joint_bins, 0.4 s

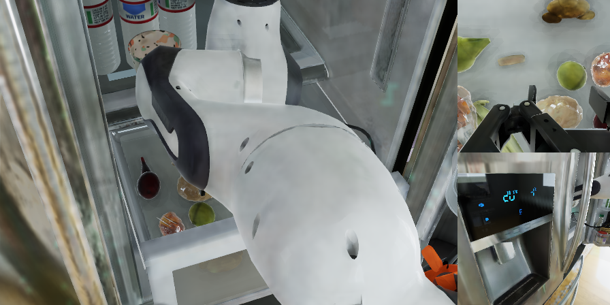R joints 1 28 -8 -85 10 115 -12, 701 -42 110, 3 8 -100, -2 100 8, 62. Camera 136 107 801, 66 -19 -72, -27 -96 0

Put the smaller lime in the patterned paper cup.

130 151 123 164 139 96 207 178
